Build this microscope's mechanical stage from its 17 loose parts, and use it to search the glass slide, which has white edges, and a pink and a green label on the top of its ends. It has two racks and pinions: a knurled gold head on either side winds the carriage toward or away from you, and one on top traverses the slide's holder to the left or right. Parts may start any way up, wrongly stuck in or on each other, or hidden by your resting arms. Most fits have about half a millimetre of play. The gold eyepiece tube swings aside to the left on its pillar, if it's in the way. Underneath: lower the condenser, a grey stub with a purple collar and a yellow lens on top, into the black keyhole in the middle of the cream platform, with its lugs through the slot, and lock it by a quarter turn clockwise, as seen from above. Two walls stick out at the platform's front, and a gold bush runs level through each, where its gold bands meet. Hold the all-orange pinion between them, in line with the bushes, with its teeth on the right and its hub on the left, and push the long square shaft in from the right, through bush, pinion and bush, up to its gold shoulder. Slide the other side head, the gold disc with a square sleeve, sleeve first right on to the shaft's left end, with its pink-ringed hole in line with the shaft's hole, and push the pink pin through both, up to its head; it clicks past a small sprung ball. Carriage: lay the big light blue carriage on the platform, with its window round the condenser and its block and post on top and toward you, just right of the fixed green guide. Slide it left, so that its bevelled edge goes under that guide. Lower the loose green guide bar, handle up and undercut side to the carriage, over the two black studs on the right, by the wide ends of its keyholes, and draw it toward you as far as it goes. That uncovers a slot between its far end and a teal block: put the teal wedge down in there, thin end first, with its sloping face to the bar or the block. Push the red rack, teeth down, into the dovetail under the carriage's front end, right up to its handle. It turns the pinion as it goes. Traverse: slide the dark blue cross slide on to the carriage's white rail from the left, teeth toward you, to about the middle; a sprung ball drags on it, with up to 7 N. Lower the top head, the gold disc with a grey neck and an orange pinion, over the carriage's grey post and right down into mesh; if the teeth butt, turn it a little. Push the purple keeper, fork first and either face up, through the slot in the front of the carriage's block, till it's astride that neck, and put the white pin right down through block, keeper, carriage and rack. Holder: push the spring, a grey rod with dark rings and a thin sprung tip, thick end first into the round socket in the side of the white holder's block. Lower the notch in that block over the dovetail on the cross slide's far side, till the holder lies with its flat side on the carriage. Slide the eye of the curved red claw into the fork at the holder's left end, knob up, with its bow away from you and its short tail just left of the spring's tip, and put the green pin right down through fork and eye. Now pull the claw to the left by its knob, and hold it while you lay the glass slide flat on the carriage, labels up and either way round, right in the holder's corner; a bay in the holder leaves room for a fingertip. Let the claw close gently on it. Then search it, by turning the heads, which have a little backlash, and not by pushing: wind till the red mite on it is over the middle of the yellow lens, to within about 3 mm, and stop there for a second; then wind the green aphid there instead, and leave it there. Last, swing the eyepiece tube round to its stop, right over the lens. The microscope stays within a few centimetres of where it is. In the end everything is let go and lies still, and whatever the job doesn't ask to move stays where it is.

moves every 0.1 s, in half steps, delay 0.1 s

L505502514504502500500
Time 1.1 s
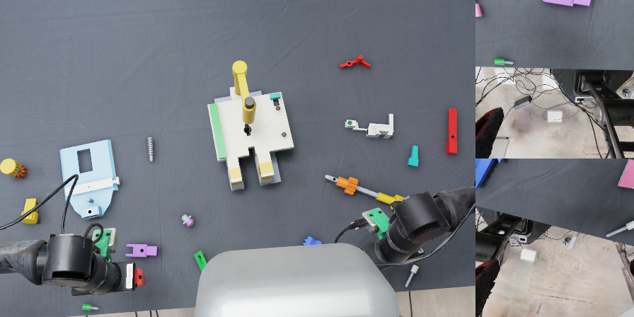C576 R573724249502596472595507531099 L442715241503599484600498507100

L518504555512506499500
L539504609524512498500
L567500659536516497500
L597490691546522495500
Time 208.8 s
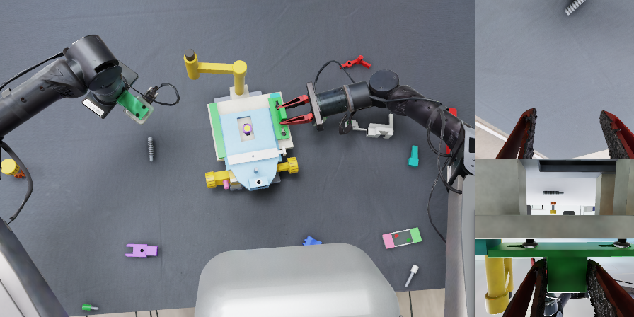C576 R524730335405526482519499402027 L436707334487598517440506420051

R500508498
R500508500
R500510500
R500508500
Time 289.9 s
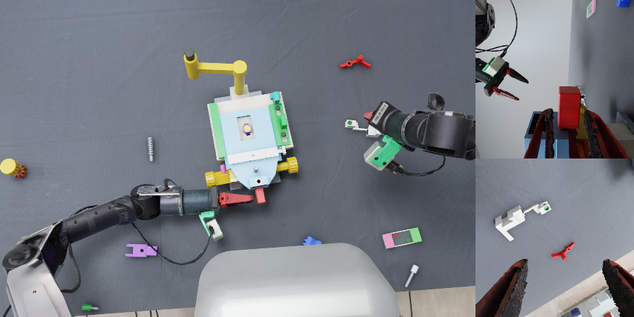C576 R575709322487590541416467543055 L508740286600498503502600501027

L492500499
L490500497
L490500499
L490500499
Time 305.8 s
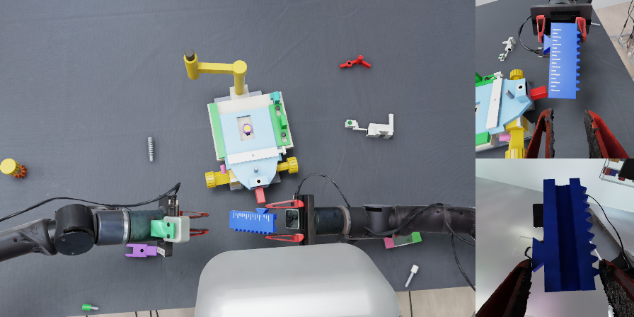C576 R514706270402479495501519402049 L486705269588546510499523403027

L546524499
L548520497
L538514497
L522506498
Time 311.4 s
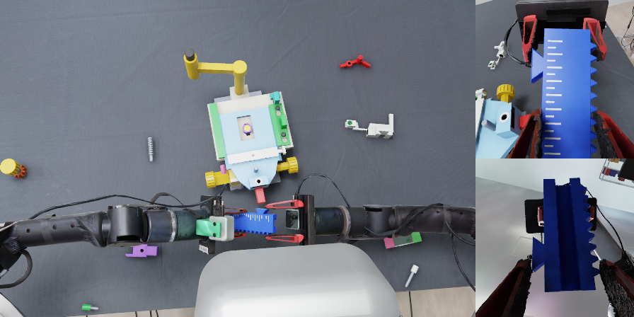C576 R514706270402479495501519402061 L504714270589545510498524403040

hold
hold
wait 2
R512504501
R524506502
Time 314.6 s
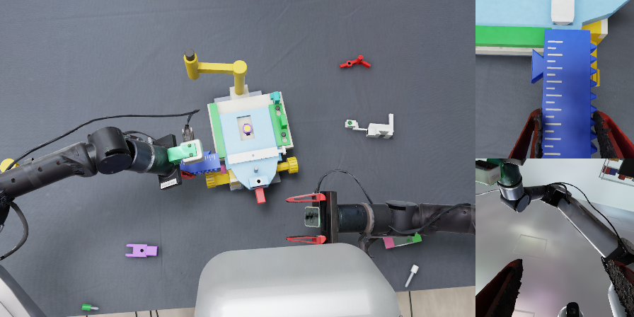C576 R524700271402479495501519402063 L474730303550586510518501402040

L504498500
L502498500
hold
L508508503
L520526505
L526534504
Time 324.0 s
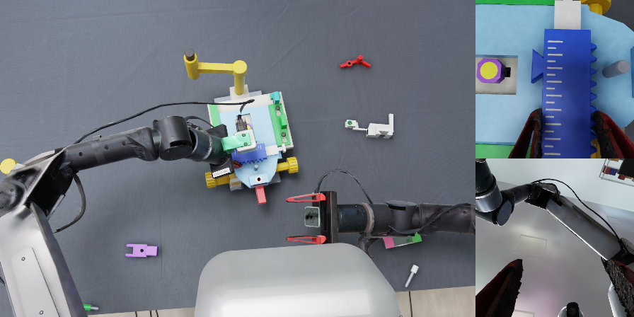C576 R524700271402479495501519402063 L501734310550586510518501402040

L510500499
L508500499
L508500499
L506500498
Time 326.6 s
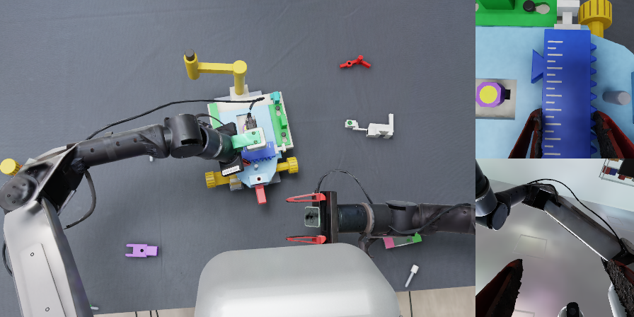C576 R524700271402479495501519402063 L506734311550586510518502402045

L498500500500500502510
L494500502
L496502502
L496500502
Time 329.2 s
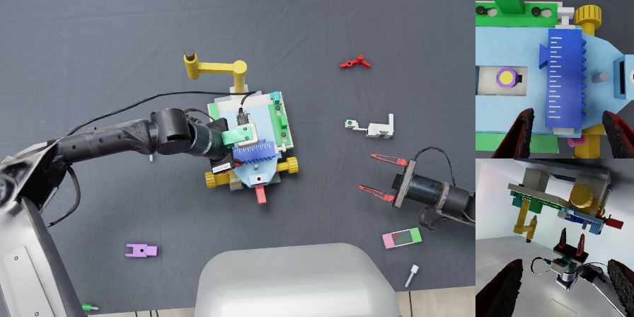C576 R571724300410521537469529410063 L501725310550586511518502402055

hold
L485504507498496500500
L444516524494488500500
L380532548492474497500
L309548567490460499500
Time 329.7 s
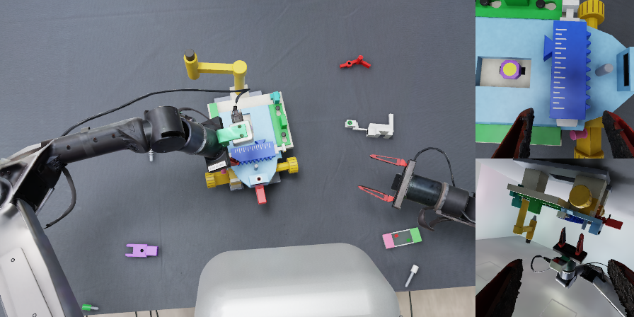C576 R570724300410521537469529409063 L496726312550586511522499402055

L245562564486448499500
L194562549488436497500
L288542521494456500500
L265538500496454504500
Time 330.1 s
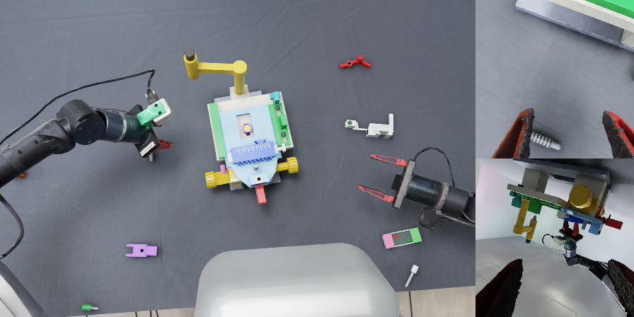C576 R570724300410521537469529409063 L452735323548586520551492414055

L225532481500448502500
L275526482500456504500
L253518453499452508500
L250504435506452506500
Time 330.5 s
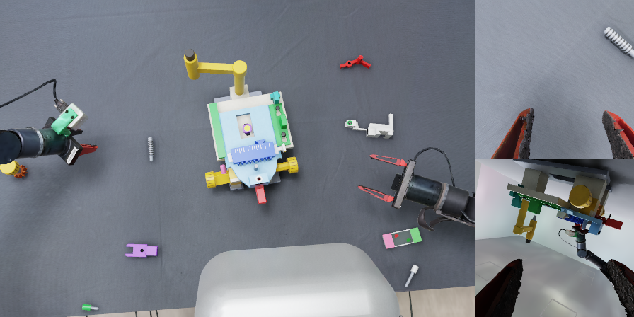C576 R570724300410521537469529409063 L410739322539586533573493432055

L303506444503462508500
L307498426501464512500
L342492433503472508500
L368492443503474508500
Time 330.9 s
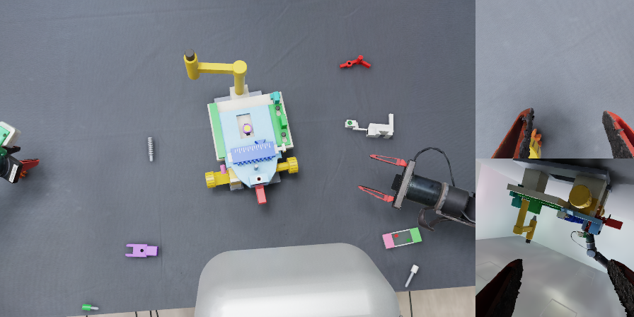C576 R570724300410521537469529409063 L374739312527586543586498450055

L423496461500484506500
L477502486
L500504500
L502504500
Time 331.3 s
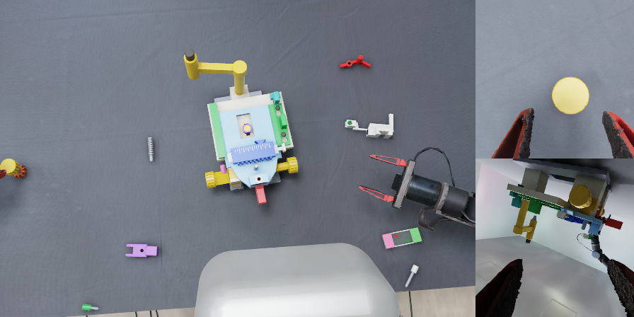C576 R570724300410521537469529409063 L360737305520586547591501459055

L500504500
L500504500
L500504500
hold
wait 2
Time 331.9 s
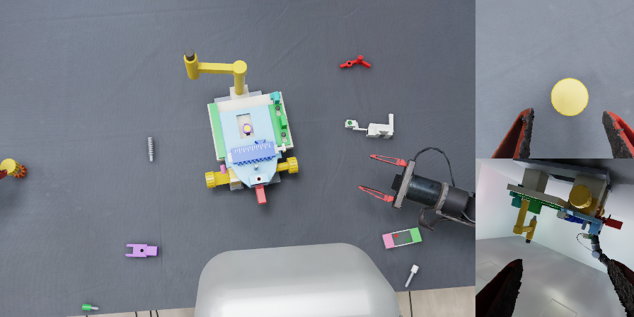C576 R570724300410521537469529409063 L360738306520586546591501458055

hold
L504510502500492500507
L508518507500484500507
L514522507500484500500
L512518505500492500500
L512516505502492500500
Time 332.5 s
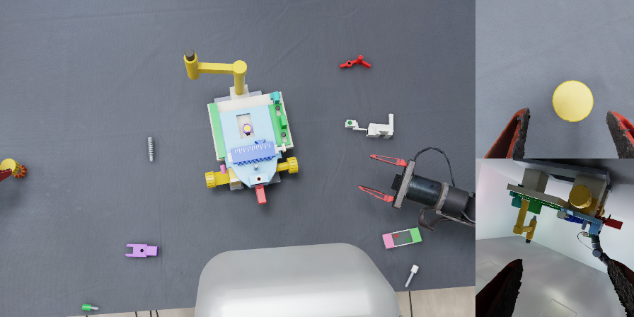C576 R570724300410521537469529409063 L361741306515587548595501468061

L510516507502488500500
L512516503500490500500
L510514503500492500500
L512512505500494500500
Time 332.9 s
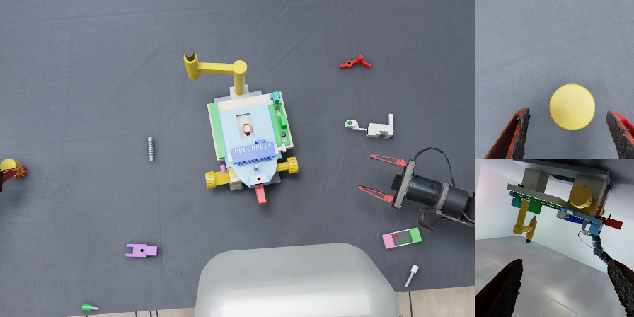C576 R570724300410521537469529409063 L362744307511587549597501475061

L512510505500494500500
L510508507
L508508507
L506508506
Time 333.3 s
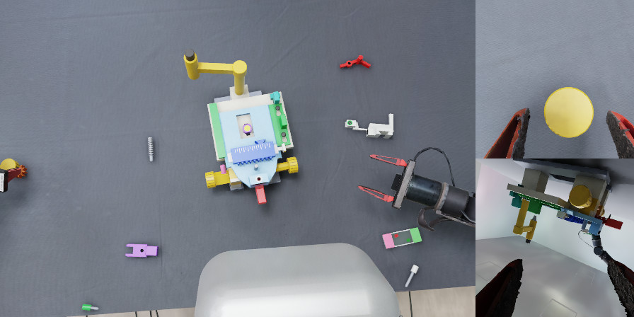C576 R570724300410521537469529409063 L363746308510587549598501479061

L504508506
L502506506
L500506506
L502506506
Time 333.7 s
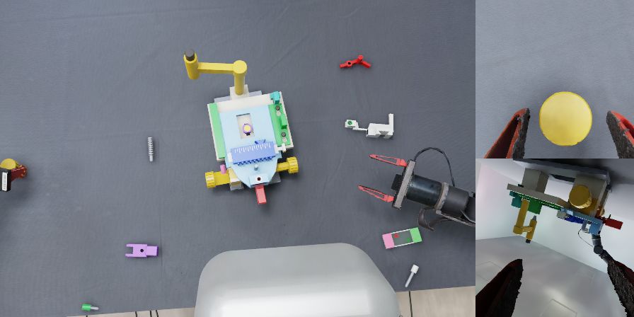C576 R570724300410521537469529409063 L363747309510587549598501479061

L502506506
L502504504
L502504504
L500504504
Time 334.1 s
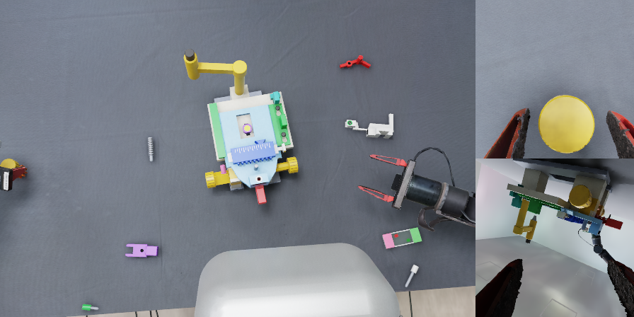C576 R570724300410521537469529409063 L364749309510587549598501478061

L500504504
L502504506
L502504504
L502502506
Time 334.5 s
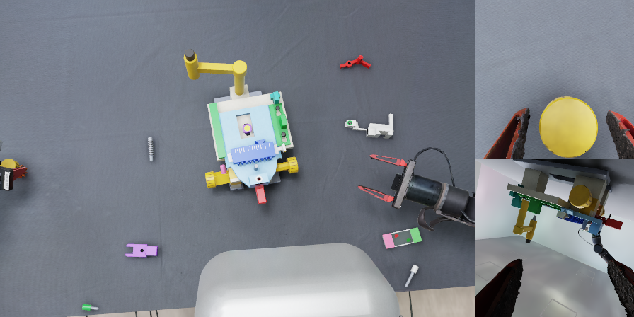C576 R570724300410521537469529409063 L364750310509587549598501478061

L502504504
L502504504
L502502504
hold
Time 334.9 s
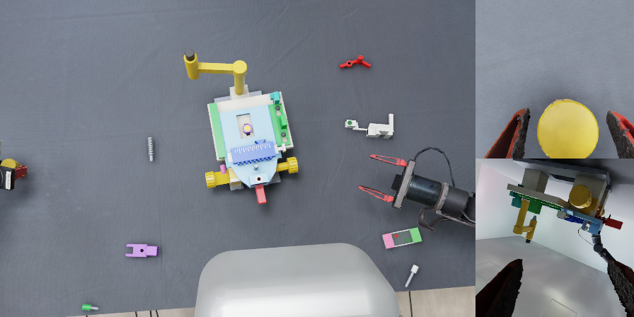C576 R570724300410521537469529409063 L364750310509587549598501478061

hold
hold
hold
L500498502502500500460
L500498502502500500460
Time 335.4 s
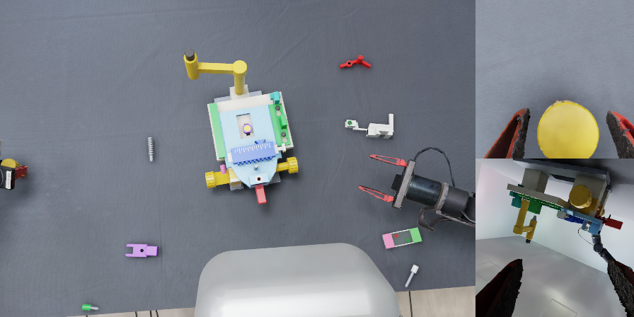C576 R570724300410521537469529409063 L364750310510587549598501479054

L500500500500500500460
L500500498500500500464
L500500498500500500464
L500500498500500500464
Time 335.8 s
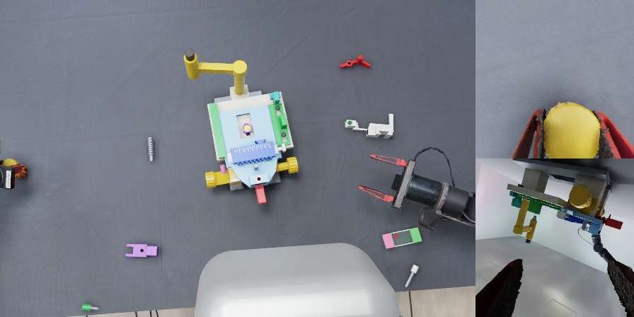C576 R570724300410521537469529409063 L364750311509586550598502479038

L500490500
L500478500
L502468500
L496460502
L494458504
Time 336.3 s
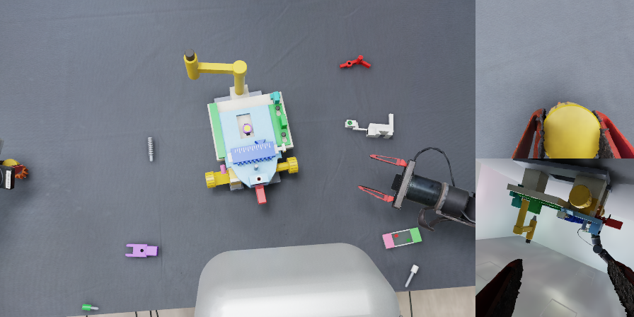C576 R570724300410521537469529409063 L365748310510587549598501478038

L494468504
L496480504
L498490502
L500494502
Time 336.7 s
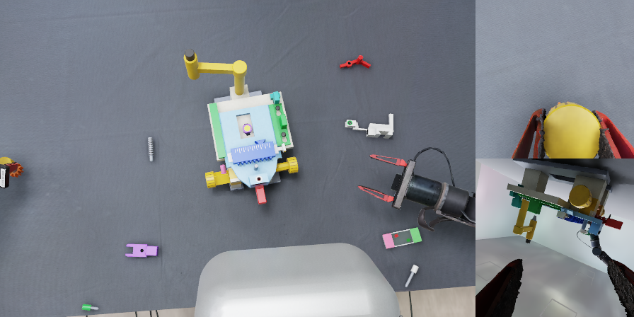C576 R570724300410521537469529409063 L364744310510587549598501478038

L500494502
L500494504
L500494502
L498496502
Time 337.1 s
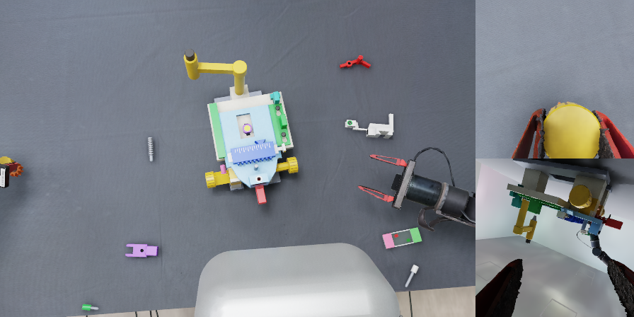C576 R570724300410521537469529409063 L364743310510586549598501478038

hold
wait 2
L525500512498504498490
L593498543498518494490
L691492581499536486490
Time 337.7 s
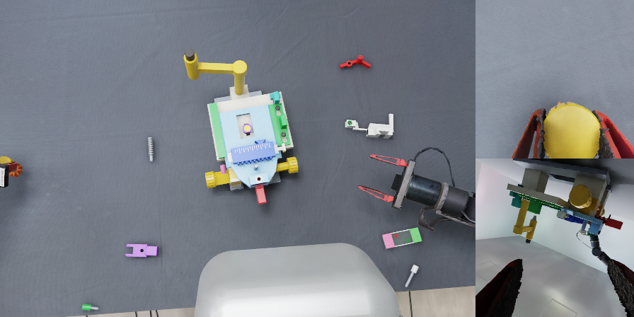C576 R570724300410521537469529409063 L366743311511587548597501477038

L795478609499554480490
L717480577501540486490
L750460563503550488490
L804438539501560492490
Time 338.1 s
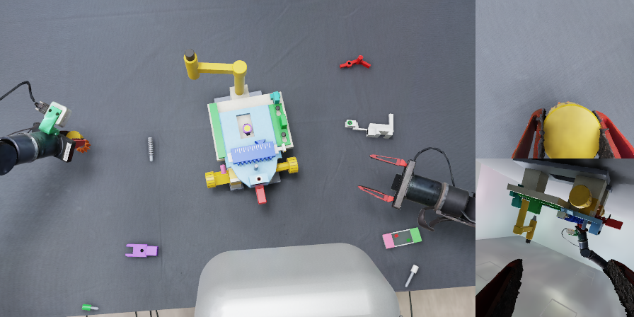C576 R570724300410521537469529409063 L410740325532586540586491450038

L747446529503550492490
L774432505507560492490
L783420464506564502490
L723434467506550500490
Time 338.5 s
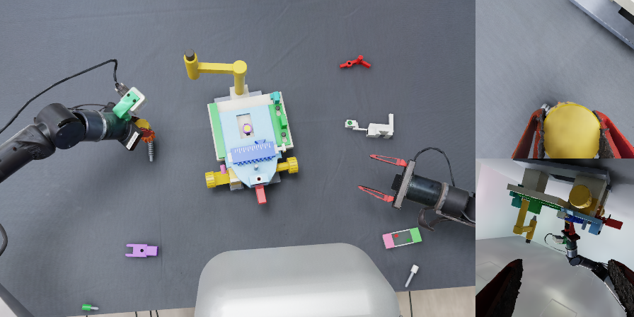C576 R570724300410521537469529409063 L461728326546585526562490422038

L722428445510554501490
L700434420509554509490
L716426397513562509490
L675440406514552507490
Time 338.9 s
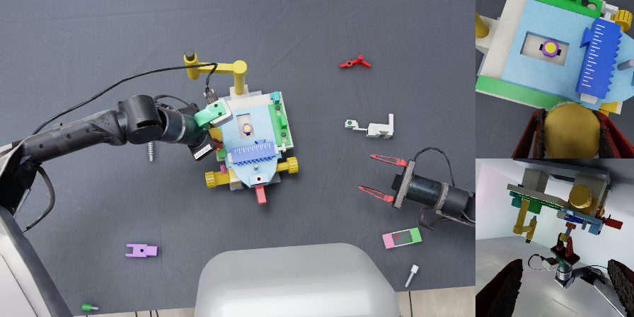C576 R570724300410521537469529409063 L496717314550585515536495407038

L603464437510532505490
L542486473506514502490
L513496493
hold
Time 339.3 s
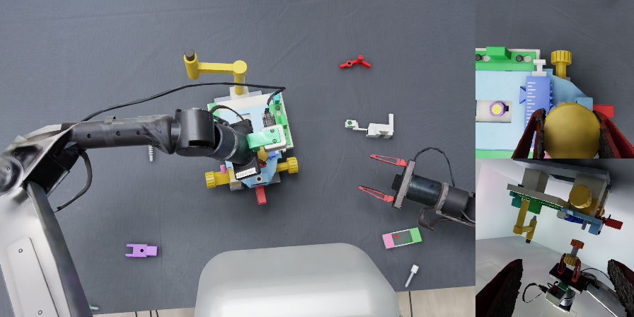C576 R570724300410521537469529409063 L513710304550586510518501402038

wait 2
L500514500
L498542500498498498490
L498554498
L500542494
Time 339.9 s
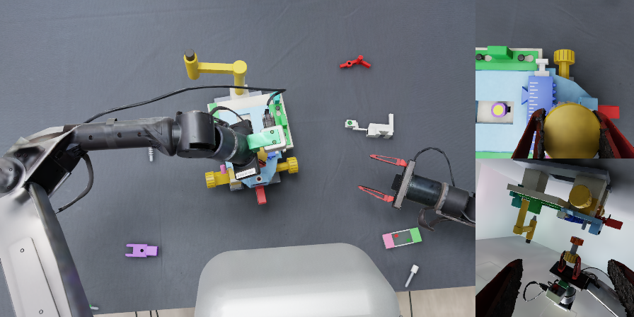C576 R570724300410521537469529409063 L513713304550586511518502402038

L500518498
L500504502
hold
hold
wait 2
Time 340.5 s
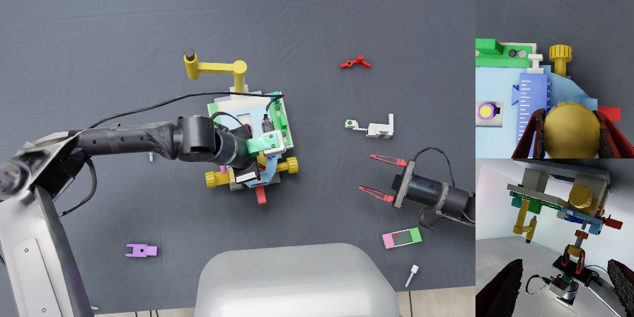C576 R570724300410521537469529409063 L514717303550586510518500402038

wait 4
L500502500
L498504502
L498504502
hold
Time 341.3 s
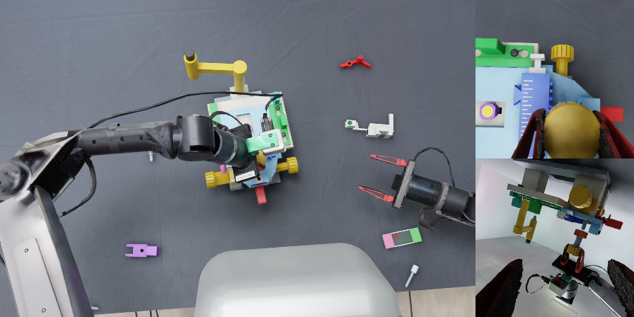C576 R570724300410521537469529409063 L513717304550586510518500402038

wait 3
L500502500
L500504500
L500504500
L500506500
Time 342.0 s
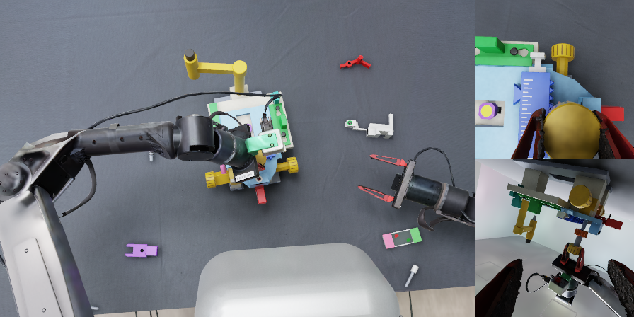C576 R570724300410521537469529409063 L513718304550586510519500402038

L502506500
L502506500
L502504500
L500504500
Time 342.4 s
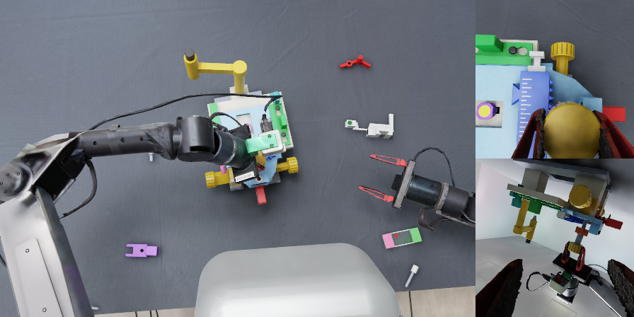C576 R570724300410521537469529409063 L513719304550586510519500402038

L500506500
L502506500
hold
hold
